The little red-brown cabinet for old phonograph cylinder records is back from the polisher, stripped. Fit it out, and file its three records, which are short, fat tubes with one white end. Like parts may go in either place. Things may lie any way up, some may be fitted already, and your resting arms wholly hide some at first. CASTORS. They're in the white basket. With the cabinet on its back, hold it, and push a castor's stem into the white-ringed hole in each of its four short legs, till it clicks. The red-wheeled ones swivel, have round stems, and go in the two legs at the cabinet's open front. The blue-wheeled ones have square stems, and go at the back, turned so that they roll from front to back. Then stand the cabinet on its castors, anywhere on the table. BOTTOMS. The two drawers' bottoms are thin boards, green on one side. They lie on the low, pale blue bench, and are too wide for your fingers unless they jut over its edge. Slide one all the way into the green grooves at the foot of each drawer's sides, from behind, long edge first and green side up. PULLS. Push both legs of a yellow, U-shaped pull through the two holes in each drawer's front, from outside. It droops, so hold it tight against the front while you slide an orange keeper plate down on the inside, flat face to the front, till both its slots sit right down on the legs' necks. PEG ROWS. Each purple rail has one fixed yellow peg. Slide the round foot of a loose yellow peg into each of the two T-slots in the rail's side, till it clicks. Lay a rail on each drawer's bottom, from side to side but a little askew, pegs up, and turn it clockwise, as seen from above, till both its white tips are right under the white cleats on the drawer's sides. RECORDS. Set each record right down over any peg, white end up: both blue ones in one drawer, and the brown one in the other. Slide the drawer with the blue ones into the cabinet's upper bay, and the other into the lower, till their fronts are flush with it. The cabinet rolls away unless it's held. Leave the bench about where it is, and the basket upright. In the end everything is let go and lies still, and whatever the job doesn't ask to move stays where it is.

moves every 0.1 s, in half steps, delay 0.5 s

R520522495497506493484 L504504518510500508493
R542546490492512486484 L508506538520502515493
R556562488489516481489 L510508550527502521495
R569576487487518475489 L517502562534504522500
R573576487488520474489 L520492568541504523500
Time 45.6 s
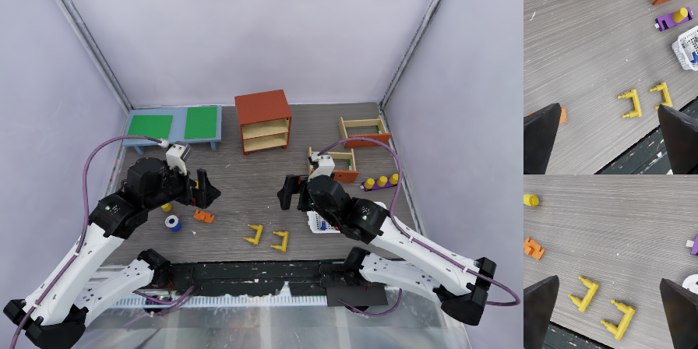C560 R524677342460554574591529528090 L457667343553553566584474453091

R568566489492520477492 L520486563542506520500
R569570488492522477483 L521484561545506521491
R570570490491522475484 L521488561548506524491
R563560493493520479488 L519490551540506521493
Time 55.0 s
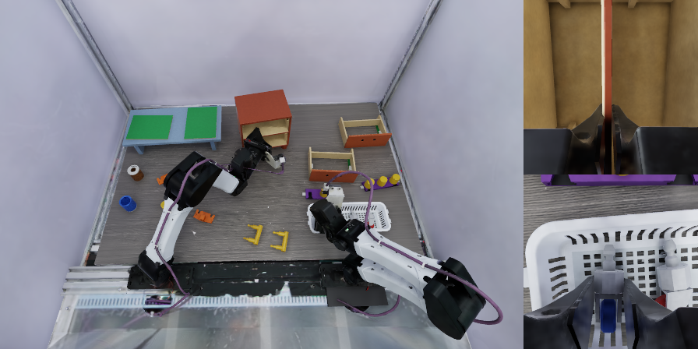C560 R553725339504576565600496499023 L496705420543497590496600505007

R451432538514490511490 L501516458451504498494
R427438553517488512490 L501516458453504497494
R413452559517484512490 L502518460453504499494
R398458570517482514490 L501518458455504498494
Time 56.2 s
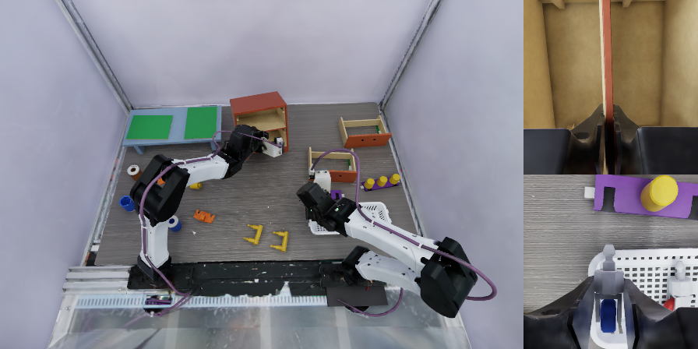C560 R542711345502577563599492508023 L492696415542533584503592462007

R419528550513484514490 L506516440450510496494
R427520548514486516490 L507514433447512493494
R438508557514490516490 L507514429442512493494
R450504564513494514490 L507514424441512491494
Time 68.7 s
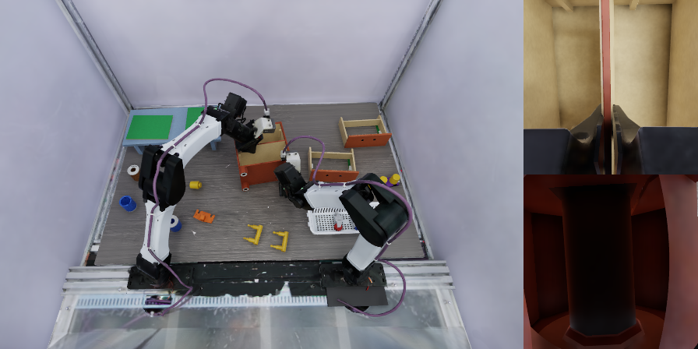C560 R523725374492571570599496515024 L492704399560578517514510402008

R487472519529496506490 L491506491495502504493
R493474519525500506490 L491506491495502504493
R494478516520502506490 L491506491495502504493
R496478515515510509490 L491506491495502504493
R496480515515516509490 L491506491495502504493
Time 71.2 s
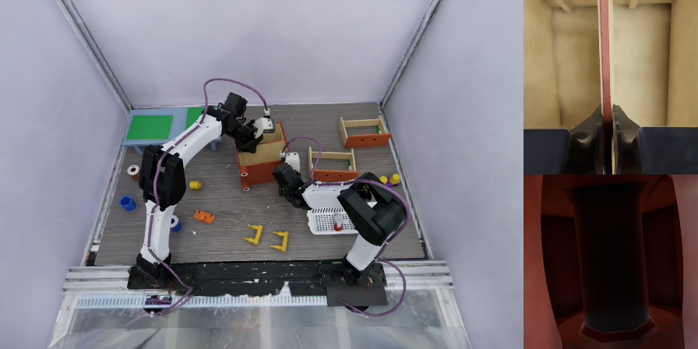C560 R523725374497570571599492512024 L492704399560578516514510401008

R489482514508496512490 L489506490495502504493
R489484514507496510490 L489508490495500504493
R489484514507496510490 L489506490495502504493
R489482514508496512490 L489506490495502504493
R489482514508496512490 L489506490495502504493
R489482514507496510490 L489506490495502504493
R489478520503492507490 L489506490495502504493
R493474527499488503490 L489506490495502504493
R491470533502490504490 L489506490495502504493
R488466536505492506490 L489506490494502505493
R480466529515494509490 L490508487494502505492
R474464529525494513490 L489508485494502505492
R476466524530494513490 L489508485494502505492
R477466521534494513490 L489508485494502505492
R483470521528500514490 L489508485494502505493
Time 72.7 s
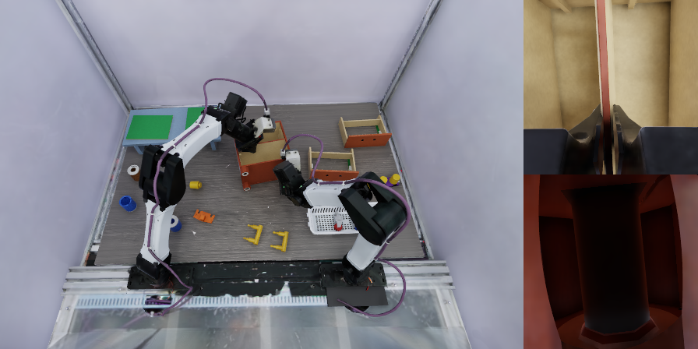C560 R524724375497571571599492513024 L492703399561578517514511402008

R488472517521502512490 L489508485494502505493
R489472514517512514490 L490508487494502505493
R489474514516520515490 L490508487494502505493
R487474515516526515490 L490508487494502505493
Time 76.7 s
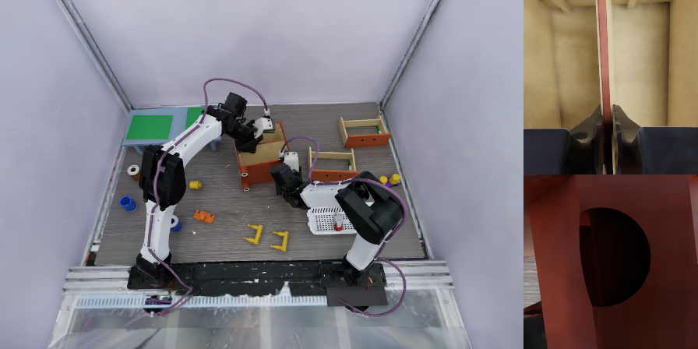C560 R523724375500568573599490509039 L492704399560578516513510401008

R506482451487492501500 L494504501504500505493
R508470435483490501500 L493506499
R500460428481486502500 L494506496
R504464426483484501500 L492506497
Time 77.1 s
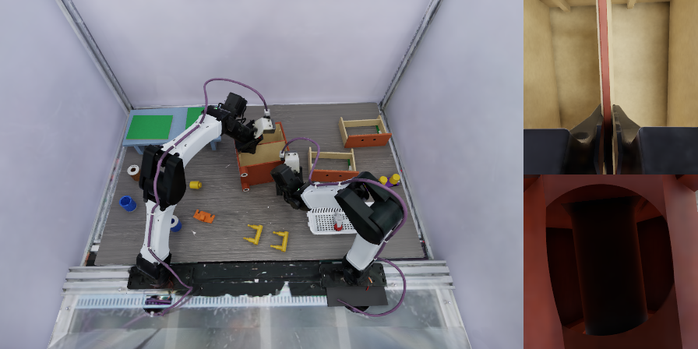C560 R523725375500567574599491509040 L492704398560578515513510401008

R512472424480484500500 L493506499
R537486426482486499500 L493506499
R556492431481488497500 L494506501
R563500436481490497500 L494506501
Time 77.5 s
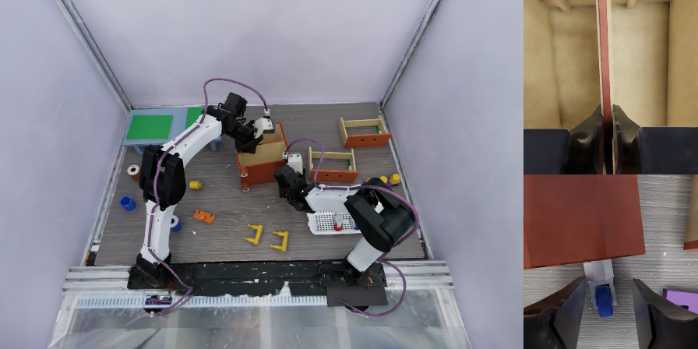C560 R526721371499568573599491510040 L492704398560578515513510401008

R569498440483490497500 L494506501
R569500440483488497500 L494506501
R566502437483486497500 L494506501
R566500437483486497500 L494506501
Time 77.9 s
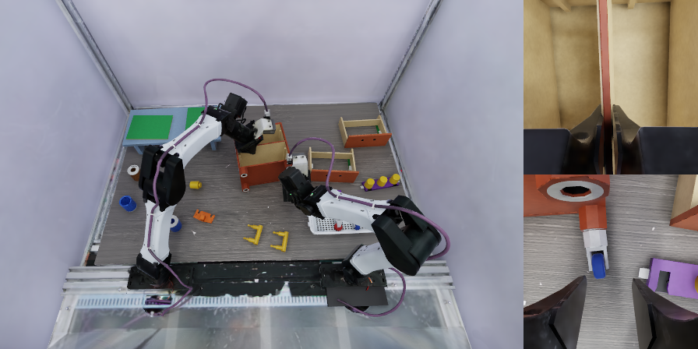C560 R529714363495570571599492514040 L492704398560578515512510401008

R566502437484486498500 L494506501
R559508440484484498500 L494506501
R562512439485484500500 L494506501
R561512440483482501500 L494506501
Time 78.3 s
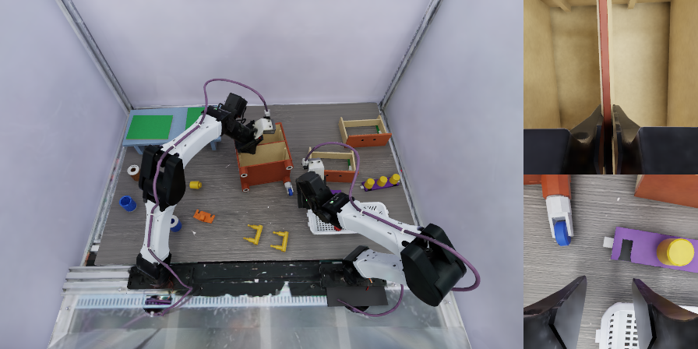C560 R540711356495572569599493514040 L492704398560578515512510401008

R551516444483482501500 L494506501
R550516445486480502500 L494506501
R545518444488476503500 L494506501
R540520447487476506500 L494506501
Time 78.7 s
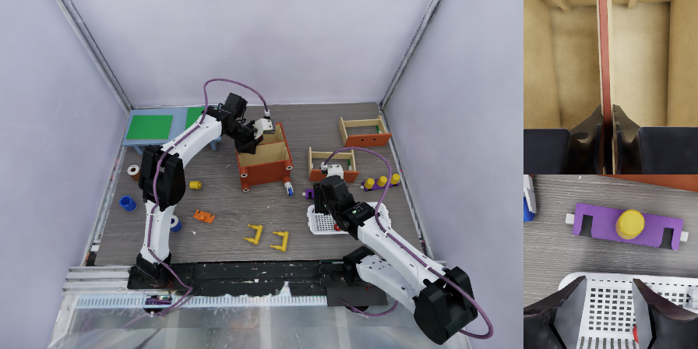C560 R553709350495572569599494513040 L492704398560578515512510401008

R532514455489478505500 L494506501
R512512464490476507500 L494506501
R500510471494474507500 L494506501
R497504479497478508500 L494506501
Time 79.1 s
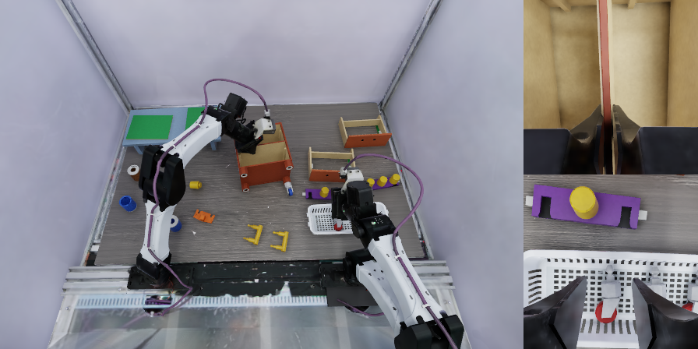C560 R566708344497572569599494510040 L492704398560578515512510401008

R493500485500480509500 L494506501
R491500489500482509500 L494506501
R488498492500482511500 L494506501
R489496494502484510500 L494506501
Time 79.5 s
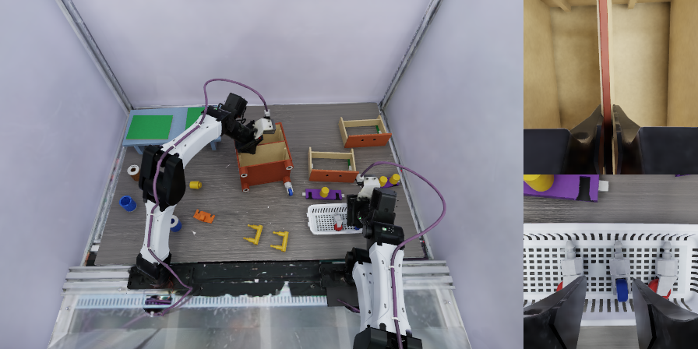C560 R577710339500575566599493508040 L492704398560578515512510401008

R489496494500486511500 L494506501
R488496497500486511500 L494506501
R482496499500486511500 L494506501
R479494503502486510500 L494506501
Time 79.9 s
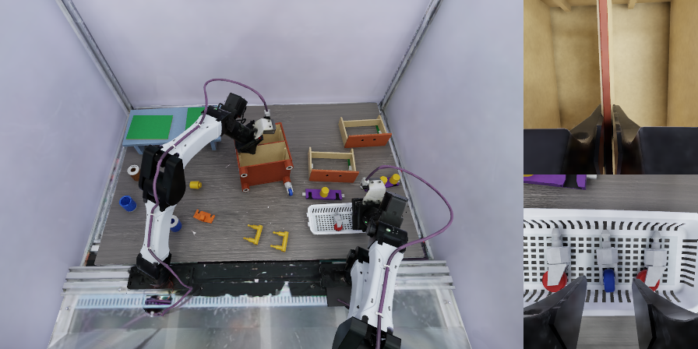C560 R580710336500576565599493509040 L492704398560578515512510401008

R476492504502486510500 L494506501
R476490504502488510500 L494506501
R476490504502488510500 L494506501
R477490504502488510500 L494506501
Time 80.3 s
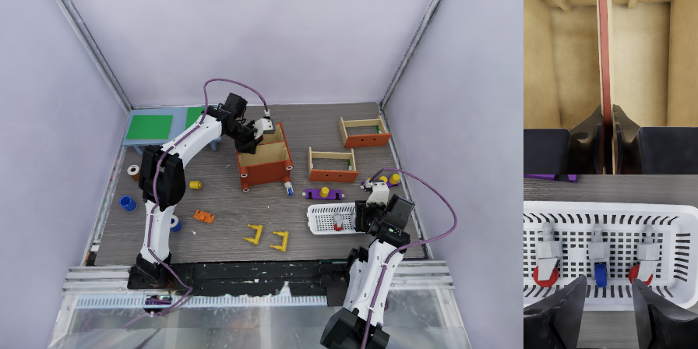C560 R582711335500576565599493508040 L492704398560578515512510401008

R480490505504490509500 L494506501
R485490507503492507500 L494506501
R492490506504496505500 L494506501
R495492504 L494506501
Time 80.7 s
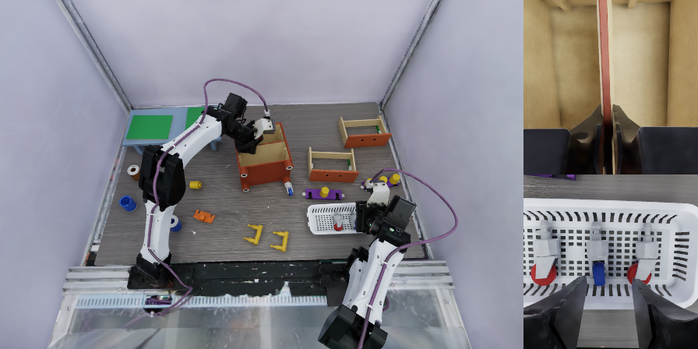C560 R583711334500576564599493509040 L492704398560578515512510401008

L492506501
L494506501
L494506501
L494506501
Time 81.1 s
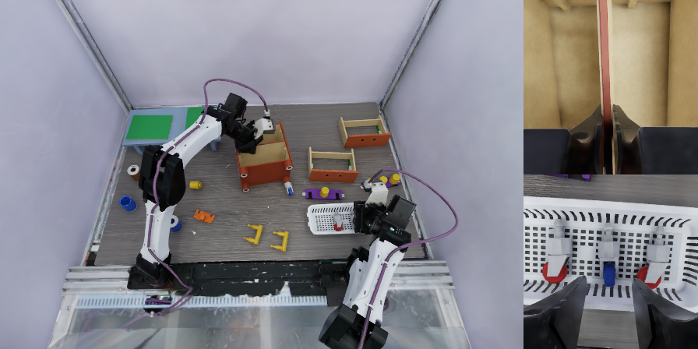C560 R580711335494576565599497513040 L492704398560578515512510401008

L494506501
R503508507501498497500 L494506501
R507514515503496497500 L492506501
R508522523505498496500 L494506501
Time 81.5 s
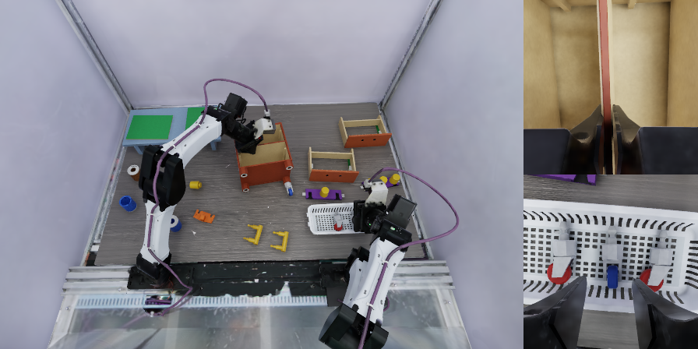C560 R580710335492575565599498515040 L492704398560578515512510401008

R511530528506498495500 L494506501
R505544526 L494506501
R504548524 L494506501
R502548519 L494506501
R505546515499504498500 L492506501
R507534510499506498500 L492506501
R507532506499506498500 L494506501
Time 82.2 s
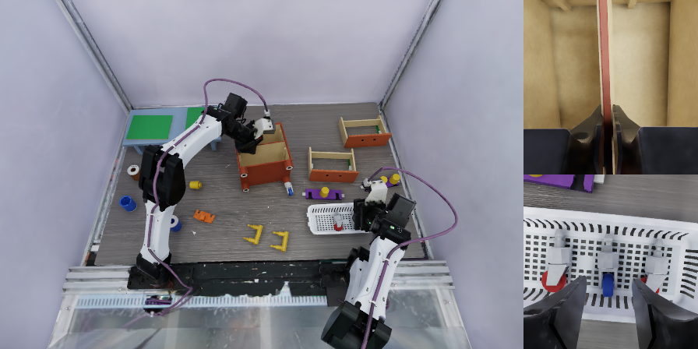C560 R580711338492574567599496516040 L492704398560578515512510401008

R505532502 L494506501
R504534498497504497500 L494506501
R503534497495502498500 L492506501
R502532495495504498500 L492506501
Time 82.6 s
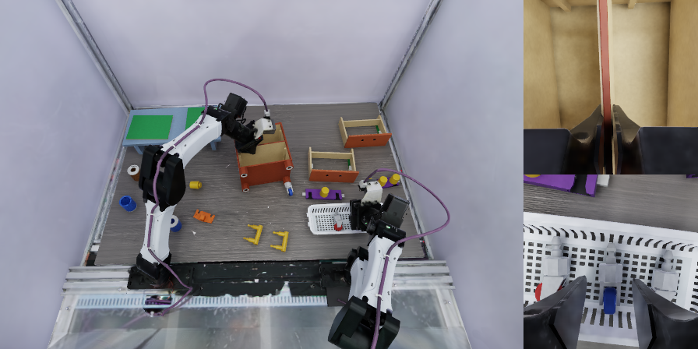C560 R579717340490573567598496518040 L492704398560578515512510401008

R500536491493504499500 L494506501
R500538489493504499500 L494506501
R500530491495504498500 L492506501
R503526492 L494506501
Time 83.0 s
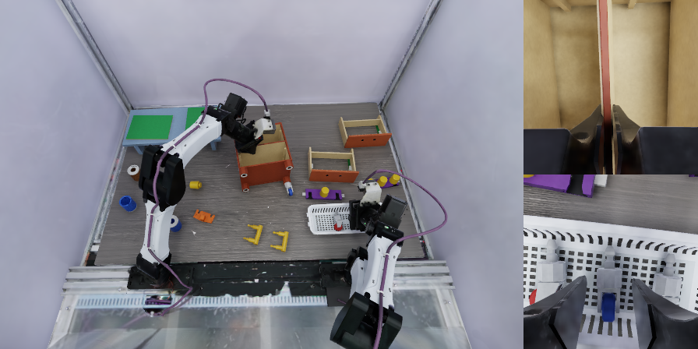C560 R580719341490573567598497518040 L492704398560578515512510401008

R504520494 L494506501
R504520494 L492506501
R504520494 L494506501
R504520494 L494506501
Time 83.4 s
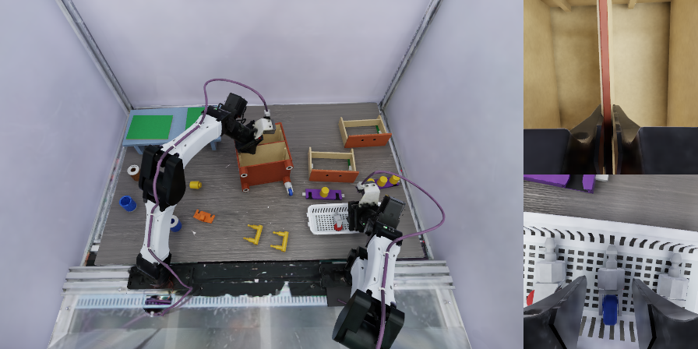C560 R579722340490574566598497518040 L492704398560578515512510401008

R502516495 L492506501
R504508498 L492506501
R503504501 L494506501
L492506501
L494506501
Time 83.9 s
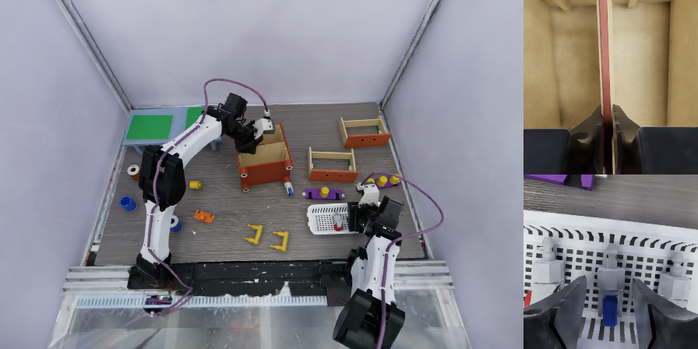C560 R579723340491575566598497517040 L492704398560578515512510401008

L494506501
L494506501
L494506501
R499500498501498502460 L492506501
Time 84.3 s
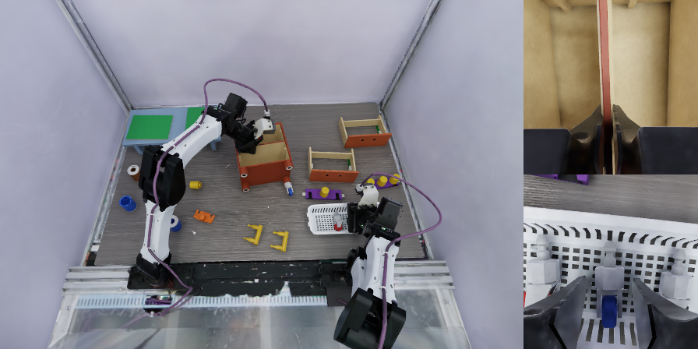C560 R580724340492575565599496516040 L492704398560578515512510401008

R499500498501498502460 L492506501
R499500498501498502475 L494506501
R496500500501498502478 L494506501
R496500500501498502478 L492506501
R496500500501498502478 L492506501
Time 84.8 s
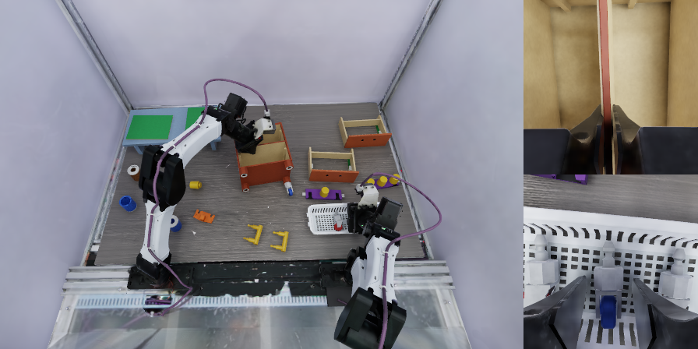C560 R580724340492575565599496516033 L492704398560578515512510401008

R494476492495498504490 L492506501
R488452483492498506490 L494506501
R493424484491502504490 L492506501
R498402490495506502490 L492506501
R492406501498512501490 L492506501
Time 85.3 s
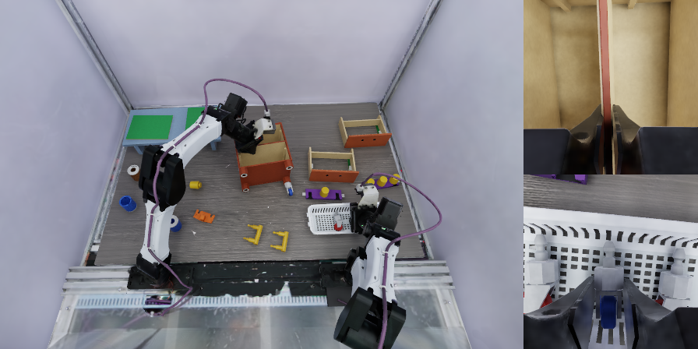C560 R580724340492575565599497516023 L492704398560578515512510401008

R482416508501520497490 L492506501
R455444512502524499490 L492506501
R438458519504528500490 L494506501
R445466523506534499490 L494506501
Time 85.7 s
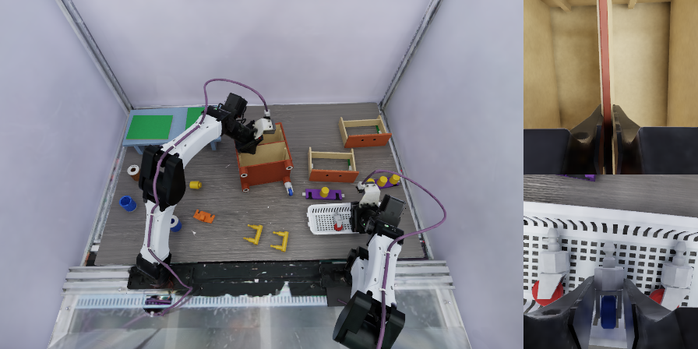C560 R579719338490577563599499516023 L492704398560578515512510401008

R450466529512536501490 L492506501
R455458540518538501490 L492506501
R448452550523534503490 L492506501
R460450551525530502490 L492506501
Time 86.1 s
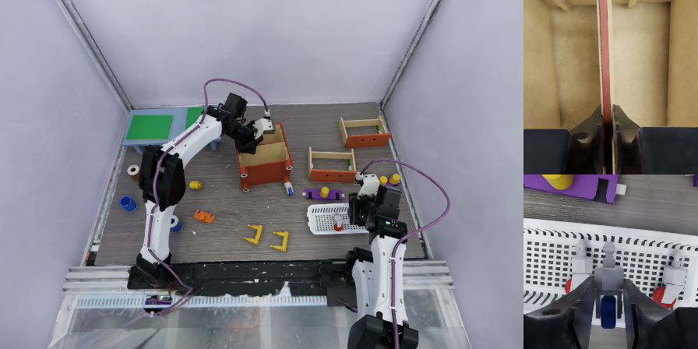C560 R572708340489576564598498518023 L492704398560578515512510401008

R452450550527526506490 L492506501
R445450549525522506490 L492506501
R427450546526514508490 L492506501
R437450544523514507490 L494506501
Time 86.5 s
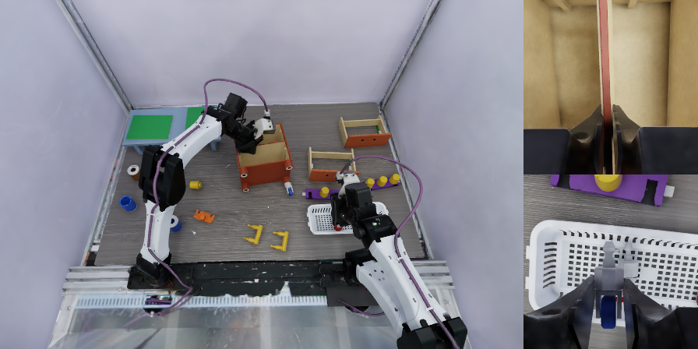C560 R559709340490578561598499518023 L492704398560578515512510401008

R435456545524514509490 L492506501
R429460543522514510490 L492506501
R416462542522512510490 L492506501
R427460542522512510490 L492506501
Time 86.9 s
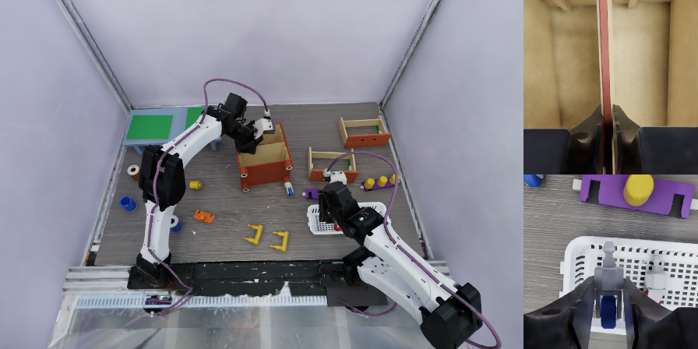C560 R549708342491577563599499516023 L492704398560578515512510401008

R427464542522512510490 L492506501
R424472541521512508490 L492506501
R411474540521510508490 L492506501
R431472536519510509490 L492506501
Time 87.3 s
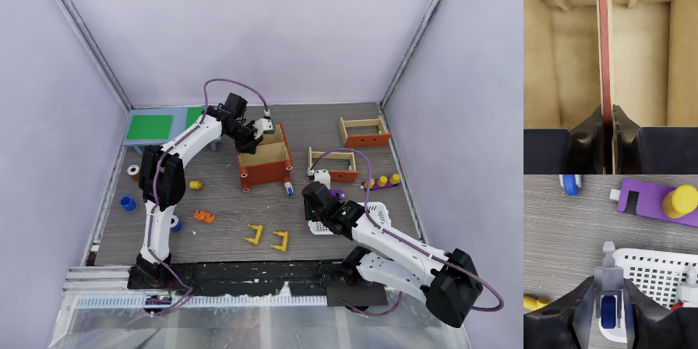C560 R538708344489577563598498519023 L492704398560578515512510401008

R432478535519512509490 L492506501
R431482536519512509490 L494506501
R417490535518510505490 L492506501
R410500534517508503490 L492506501
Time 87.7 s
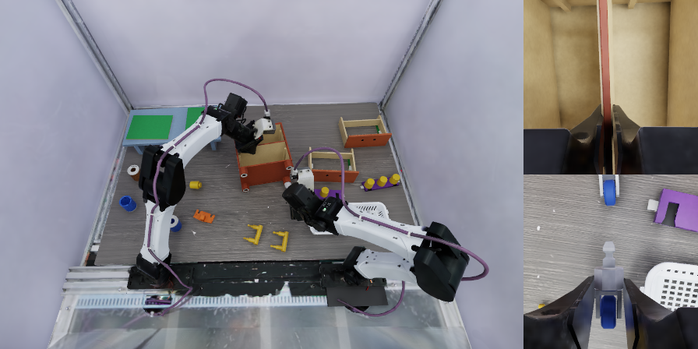C560 R527710345488577563598498521023 L492704398560578515512510401008

R408498535518508505490 L492506501
R411494536519510507490 L494506501
R409494537519510507490 L494506501
R409494537519510507490 L492506501
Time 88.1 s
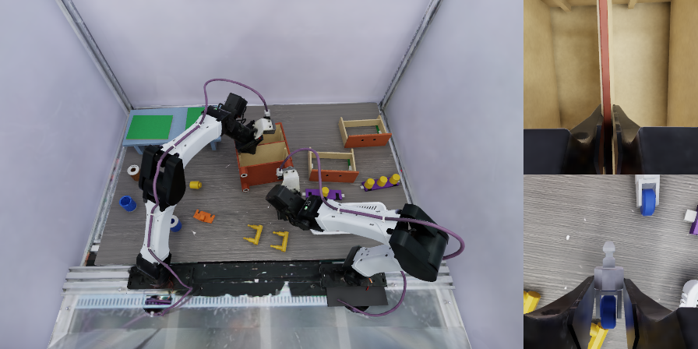C560 R517714347488577563597497522023 L492704398560578515512510401008

R411494536519510507490 L492506501
R433486531519510507490 L492506501
R445484529519508507490 L492506501
R452480530519508507490 L492506501
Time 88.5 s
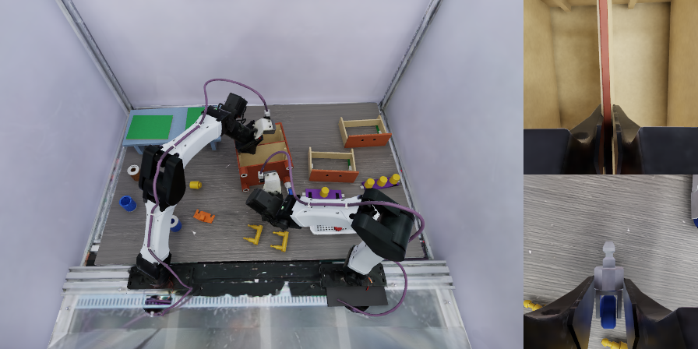C560 R505720348488578562597495524023 L492704398560578515512510401008

R453482532518508505490 L492506501
R459480530518508505490 L492506501
R474484529516508502490 L492506501
R485486529513508501490 L492506501
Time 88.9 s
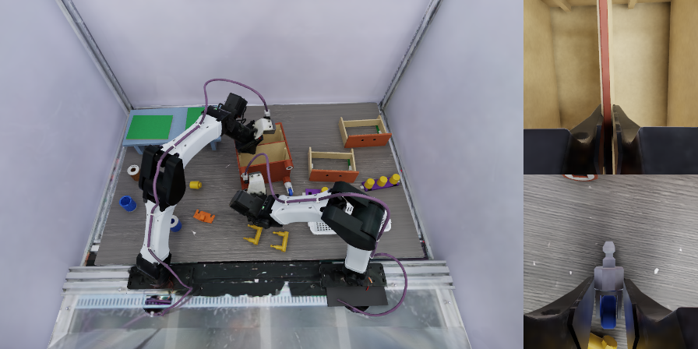C560 R493724350487578562597496525023 L492704398560578515512510401008

R490488531513508501490 L492506501
R495492533513508499490 L492506501
R498494534511508500490 L492506501
R496496535510508498490 L492506501
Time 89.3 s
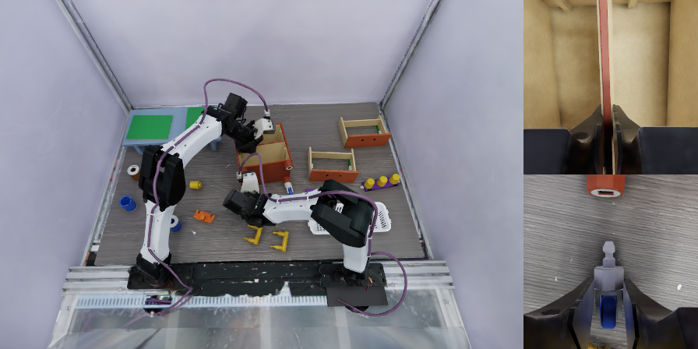C560 R488725352486576564597497525023 L492704398560578515512510401008

R496498530508508499490 L492506501
R499498522507506497490 L492506501
R500498515507506497490 L492506501
R503500512505506496490 L492506501
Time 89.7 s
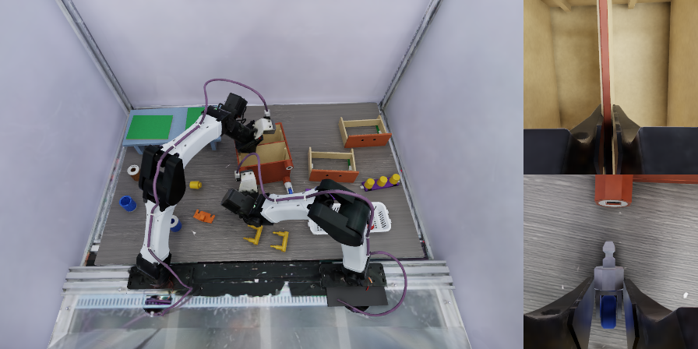C560 R486725354486575565597497525023 L492704398560578515512510401008

R504500509505506496490 L492506501
R504500509505504496490 L492506501
R503500507505504496490 L492506501
R504500505 L492506501
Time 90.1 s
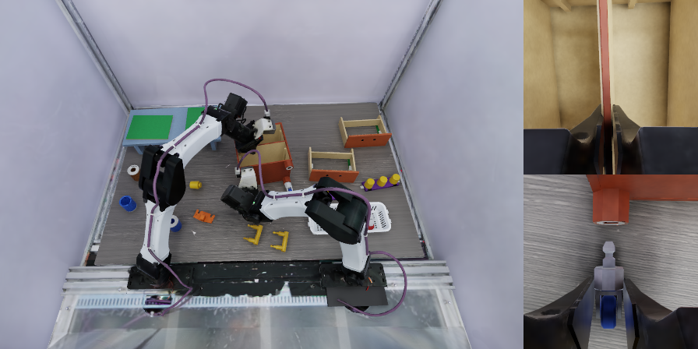C560 R486725357486573566597498523023 L492704398560578515512510401008

R505500502 L492506501
R504500500 L494506501
R505500498 L492506501
R505500498 L492506501
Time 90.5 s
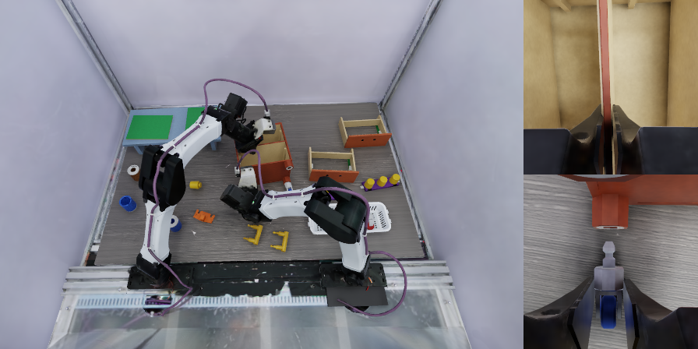C560 R486725358487573567598497522023 L492704398560578515512510401008

R505500498 L492506501
R505500498 L492506501
R505500498 L492506501
R505500498 L492506501
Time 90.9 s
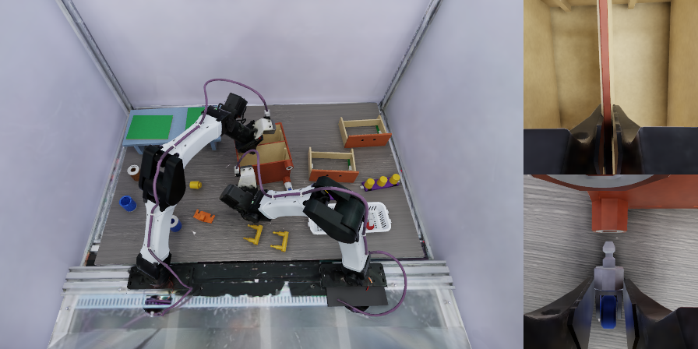C560 R486725358488572568598497521023 L492704398560578515512510401008

R504500498 L492506501
R504500500 L492506501
R504500500 L492506501
R504500500 L494506501
R502500504 L492506501
R501500508 L492506501
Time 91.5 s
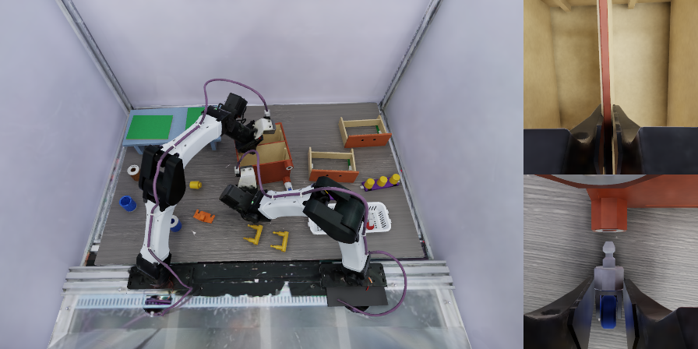C560 R486725358488572568598497521023 L492704398560578515512510401008

R501500506 L492506501
R501500506 L492506501
R499500512 L492506501
R498500516 L492506501
R496500521 L492506501
R495500522 L492506501
R491500528500496500490 L492506501
R491500533 L492506501
R490500535 L493506499502500504493
R490500535 L492506497
R489500534497496503490 L492506497500500504493
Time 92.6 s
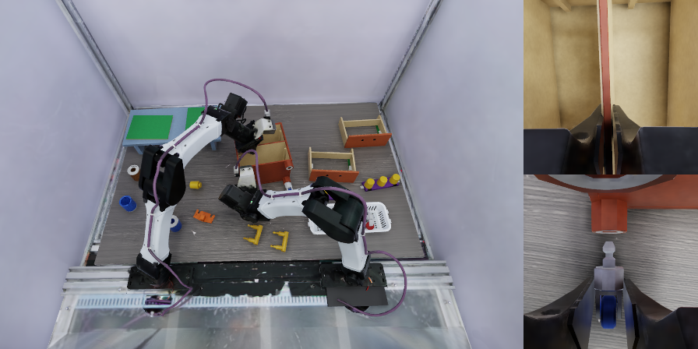C560 R485725359489572569598495521023 L492704398560578515512510401008

R489500525497496503490 L492506497
R491500524498496505490 L492506497
R490500526498498505490 L490506498497498503493
R489500534499498507490 L490506498
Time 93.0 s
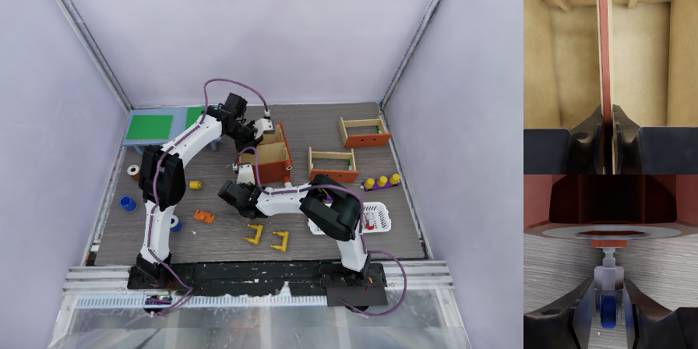C560 R485725362490571569598494520023 L492704398560578515512510401008

R488500536499500507490 L490506498
R489502529499498507490 L490506498
R491502524497498508490 L490506498
R491500524497498508490 L490506498
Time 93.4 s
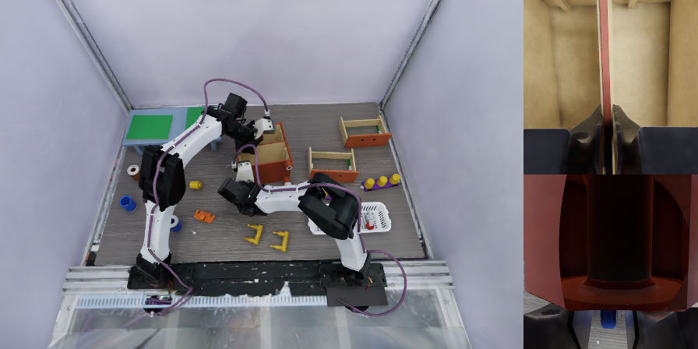C560 R485725364490572569597493521023 L492704398560578515512510401008

R491500524499498507490 L490506498
R491500524497498508490 L490506498
R491500524497498508490 L490506498
R491502524497498508490 L490506498
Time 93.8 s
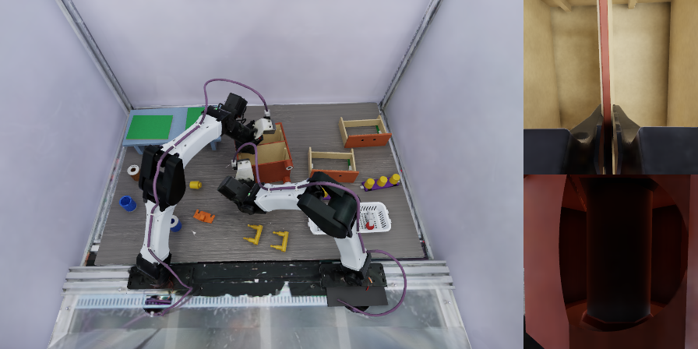C560 R484725365491571569598493521023 L492704398560578515512510401008

R491502524497498508490 L490506498
R491502524499498507490 L490506498
R491500524499498507490 L490506498
R491500524497498508490 L490506498
R491502524497498508490 L490506498
R491500524497498508490 L490506498
R496502506500500504490 L490506498
R503502488501500502490 L490506498
R504502489501500502517 L490506498
R505502491500502500517 L490506498
R506502495498502501516 L490506498
R500500496 L490506498
R498500496 L490506498
R498500495 L490506498
R498500495 L490506498
R502484479 L492506501500498504493
R506466464495498502500 L493506503504500505493
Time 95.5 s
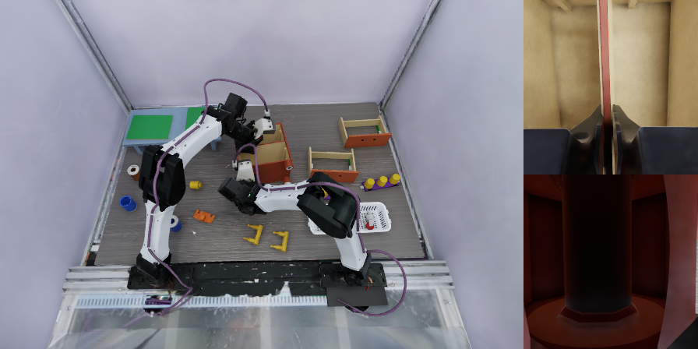C560 R486725365493571570598491519039 L492704398560578515512510401008

R503448453495496504500 L493506503
R495428450497494508500 L494506501502500504493
R513426461499496513500 L494506501
R534432474503498516500 L492506501
R560452477502500514500 L492506501
R569464482503500512500 L494506501
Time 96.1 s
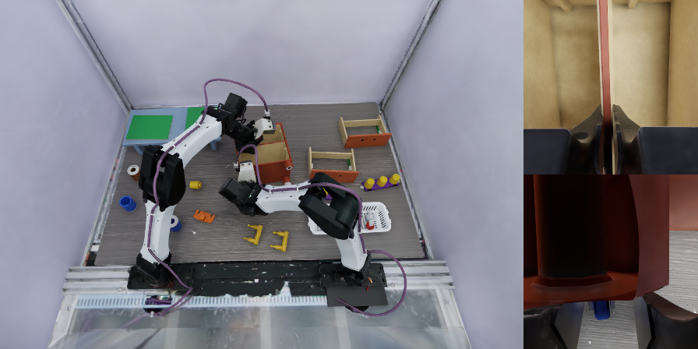C560 R487725363494572569598490519039 L492704398560578515512510401008

R566468486503500512500 L492506501
R564470491503498512500 L492506501
R562470492503498512500 L492506501
R561472490504496509500 L494506501
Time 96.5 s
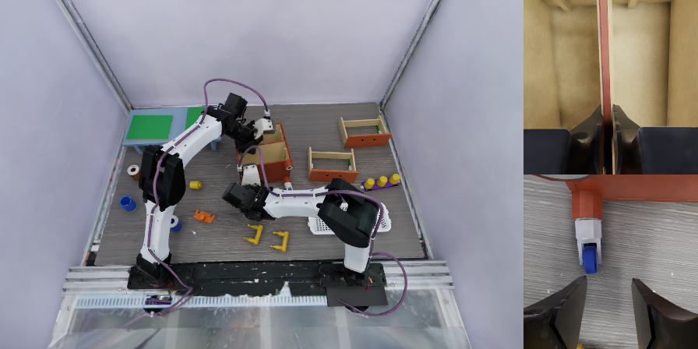C560 R492718355492573567597491521039 L492704398560578515512510401008

R536474497504494509500 L494506501
R537478494503494507500 L492506501
R545480493502494505500 L492506501
R566484486500494504500 L492506501
